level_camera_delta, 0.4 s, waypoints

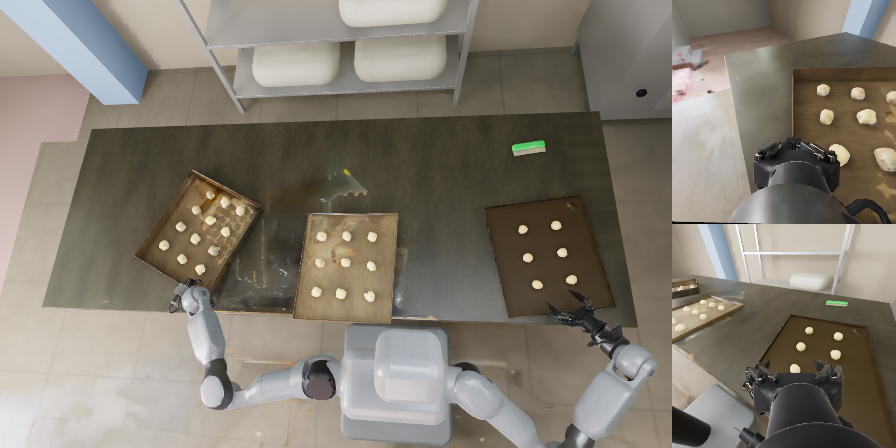R 555 1570 266, -38 59 72, 89 1 46, 89. L -898 1680 376, -63 69 35, 48 -1 88, 3. Camera 1725, -13 93 34, 99 14 0

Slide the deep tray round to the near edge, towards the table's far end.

L567508436500469499497
